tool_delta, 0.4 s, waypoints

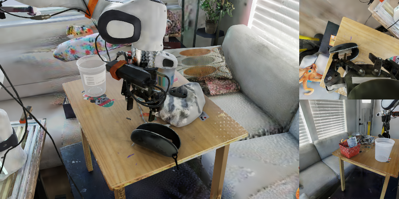R -29 544 679, -10 98 -18, -76 4 65, 88. Camera 647, 0 58 81, 100 0 0

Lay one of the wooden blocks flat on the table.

R474445494500507477501
